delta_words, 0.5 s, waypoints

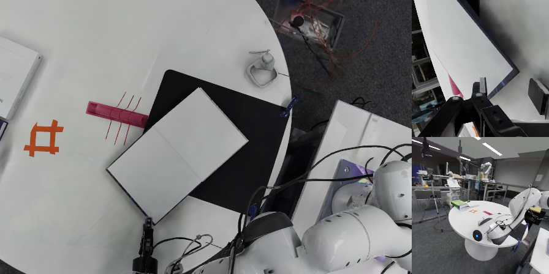R -162 1325 -121, -1 46 89, -20 87 -45, 49. Camera 1360, 1 99 11, 100 -1 0

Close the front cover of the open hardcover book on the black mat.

R right 16 down 9 away 24 tipnear 2 ccw 1 open 1
